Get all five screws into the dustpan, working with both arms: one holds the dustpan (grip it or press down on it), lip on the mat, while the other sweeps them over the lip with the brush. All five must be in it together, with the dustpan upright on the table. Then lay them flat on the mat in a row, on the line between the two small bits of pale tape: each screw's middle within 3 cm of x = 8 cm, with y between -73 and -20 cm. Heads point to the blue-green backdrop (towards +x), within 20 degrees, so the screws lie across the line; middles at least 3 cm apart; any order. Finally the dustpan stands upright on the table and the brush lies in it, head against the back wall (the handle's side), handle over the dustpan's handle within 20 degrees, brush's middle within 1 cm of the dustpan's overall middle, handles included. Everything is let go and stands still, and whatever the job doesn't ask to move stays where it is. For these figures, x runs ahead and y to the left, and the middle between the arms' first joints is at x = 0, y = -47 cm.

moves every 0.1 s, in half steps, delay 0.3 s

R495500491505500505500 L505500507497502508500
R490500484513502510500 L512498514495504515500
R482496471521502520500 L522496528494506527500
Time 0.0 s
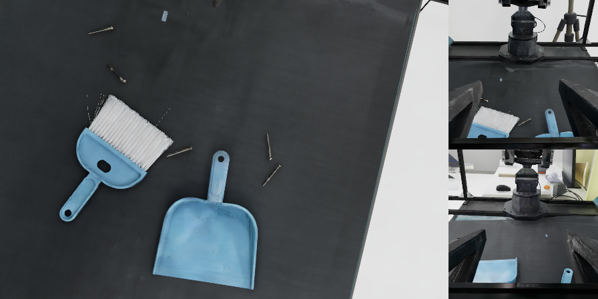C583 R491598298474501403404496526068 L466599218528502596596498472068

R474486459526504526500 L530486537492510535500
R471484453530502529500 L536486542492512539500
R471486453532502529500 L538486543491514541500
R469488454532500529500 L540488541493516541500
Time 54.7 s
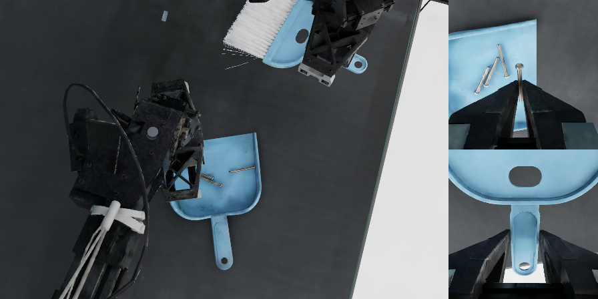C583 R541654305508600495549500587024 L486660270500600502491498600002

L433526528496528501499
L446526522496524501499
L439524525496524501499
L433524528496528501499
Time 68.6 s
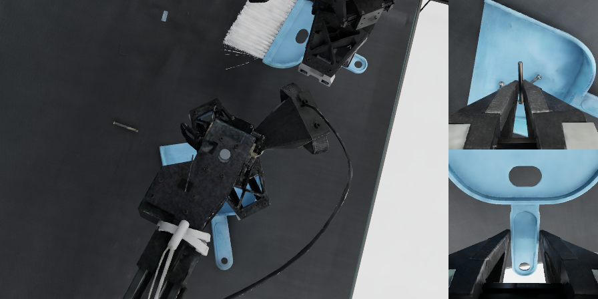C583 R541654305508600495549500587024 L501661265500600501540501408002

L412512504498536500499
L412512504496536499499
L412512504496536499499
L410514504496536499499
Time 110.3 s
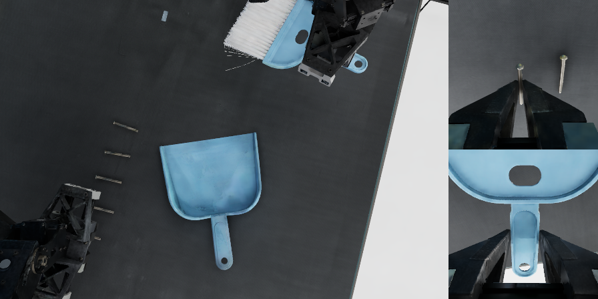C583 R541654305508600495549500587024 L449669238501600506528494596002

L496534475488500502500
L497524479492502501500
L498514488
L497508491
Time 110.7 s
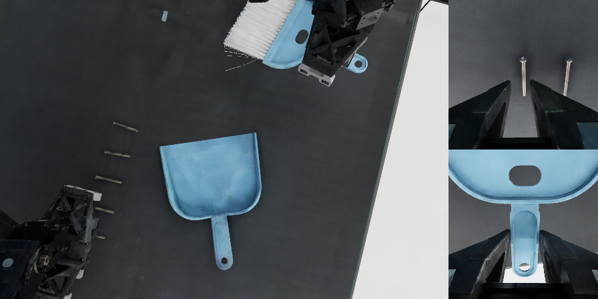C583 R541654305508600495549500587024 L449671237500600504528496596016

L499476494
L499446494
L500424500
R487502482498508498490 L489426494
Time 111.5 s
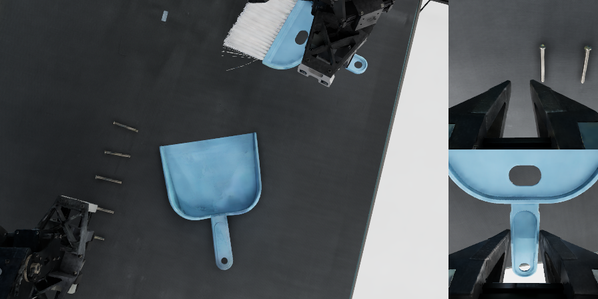C583 R541654304508600495551500586024 L448665232500600498529502596016

R466498446496522497490 L474468459
R464498446496522497490 L474468459
R459496437496524497490 L469466451
R449496425496530497490 L463460441
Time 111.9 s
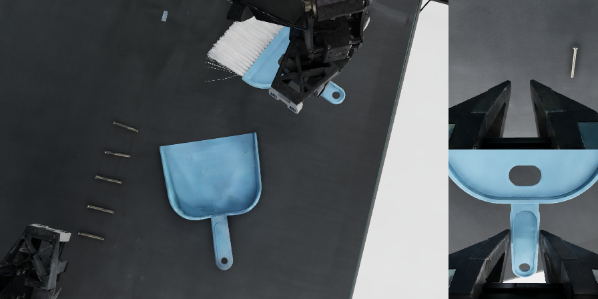C583 R533655294508599493564500577024 L442658223500600499528501596016

R462498445496522497490 L474472461
R464498448496522497490 L474472459
R459496439496526497490 L472468449
R447496425494532497490 L461462439
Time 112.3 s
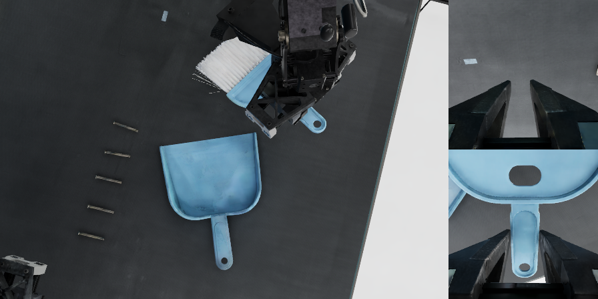C583 R527655284508599490573501568024 L437653213500600499528501596016

R460496447496522499490 L472474459
R460496447496522499490 L477478466
R457494438496526497490 L480478462
R447494427494530497490 L473474455
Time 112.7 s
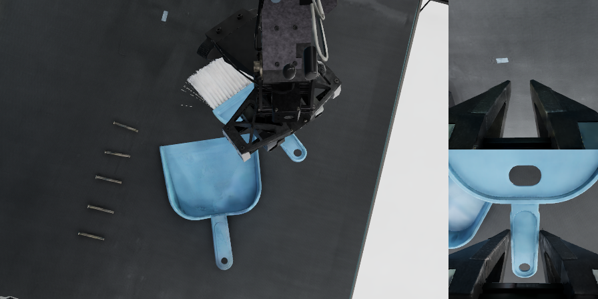C583 R521655275508599488582501557024 L431648204500600499528501596016

R458494449496522497490 L480482471
R460492447494522497490 L488490486
R457492438494526497490 L494496497
R447492427494530497490 L496496499
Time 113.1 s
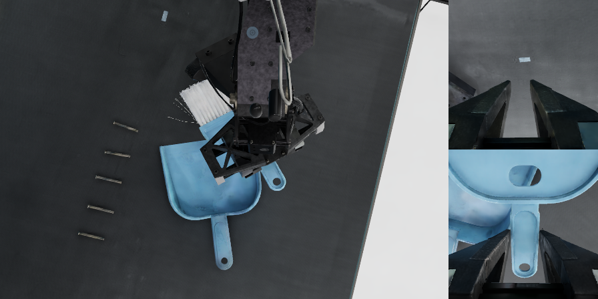C583 R514656265507599486589501545024 L428645197500600500528500596016

R460490449496522499490 L496496499
R461492453496518499490 L496496501
R465492452494518499490 L498498502
R463492452494520499490 L498498502
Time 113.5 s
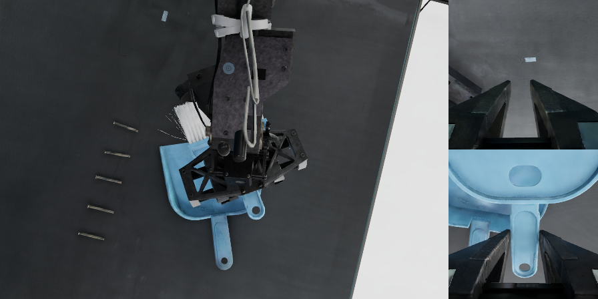C583 R508657256506598484595500532024 L427644196500600500528500596016

R464490458496518499490 L497498504
R471490469496514499490 L498498502
R480494474496508499490 L498498502
R483498477496506499490
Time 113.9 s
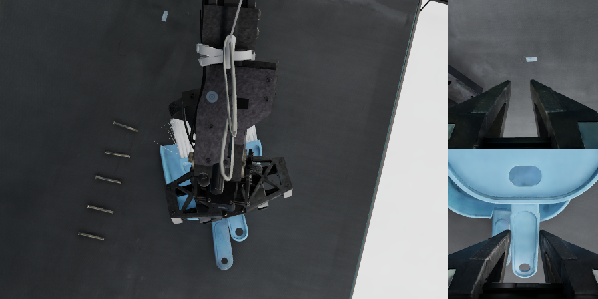C583 R504658249504598482597500522024 L427644196500600499528500596016

R487500480496506499490
R487500482496506499490
R488494484496506499490
R488496486496504499490
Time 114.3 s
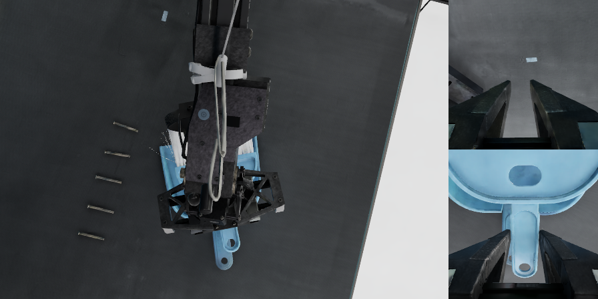C583 R502659246504598482598500519024 L427644196500600500528500596016

R488498484494504501490
R490498486494504499490
R490492488494504499490
R491488492
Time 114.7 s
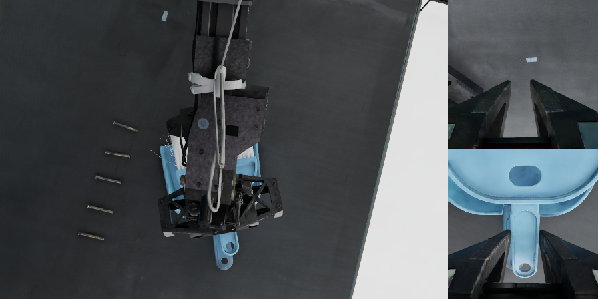C583 R502661245504598483598499518024 L427644196500600500528500596016

R489486492
R489486492
R489486494
R493486495
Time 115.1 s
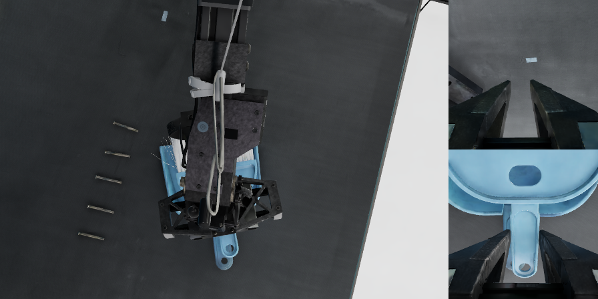C583 R502662244504598482598499517024 L427644196500600500528500596016

R495486493
R499490496
R500492498
R500492498
R500492498
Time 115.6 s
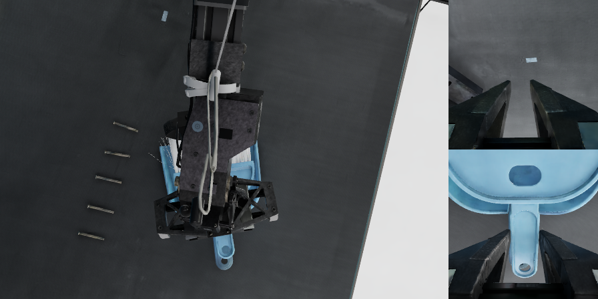C583 R500662243504598481599499516024 L427644196500600500528500596016

R500494500
R500496500
hold
hold
hold
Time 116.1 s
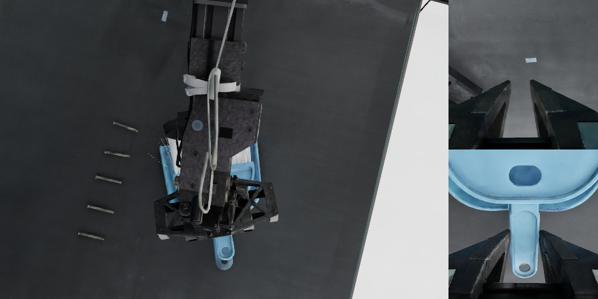C583 R500661243504598480599499516024 L427644196500600500528500596016

R499506494502500500490
R498512486
R498514488
R499522496
R498524500
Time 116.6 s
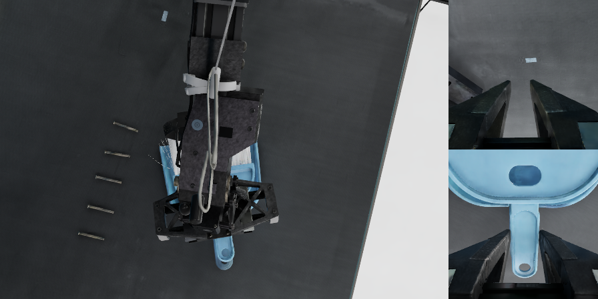C583 R500660242504598479599499516024 L427644196500600500528500596016

R498524498
R500524498
R500524498
R500524498
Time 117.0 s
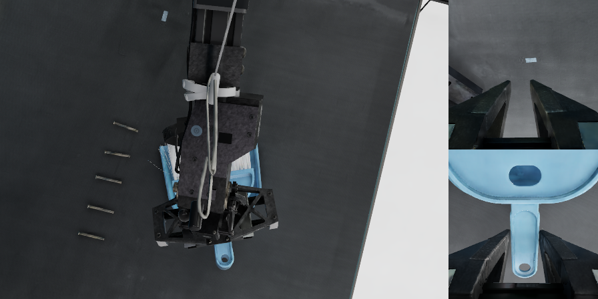C583 R500660241504598479599500516024 L427644196500600500528500596016

R500528498
R500532498
R501534496
R502528498
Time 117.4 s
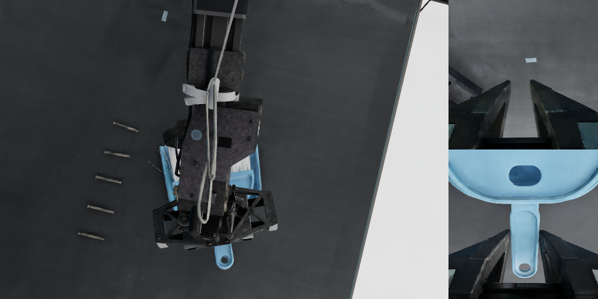C583 R500661240504598479599499516024 L427644196500600500528500596016

R502522500
R502518500
R502518502
R502518502
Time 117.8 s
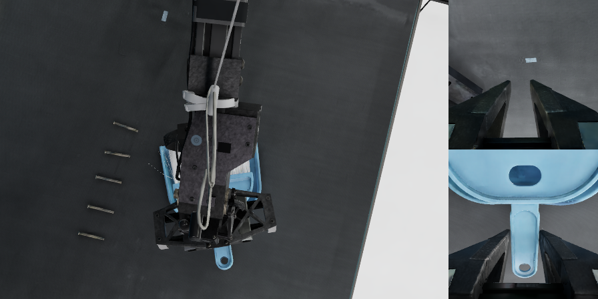C583 R500663240504598479599499516024 L427644196500600500528500596016

R504520503
R502516502
R504508501
R502504500
hold
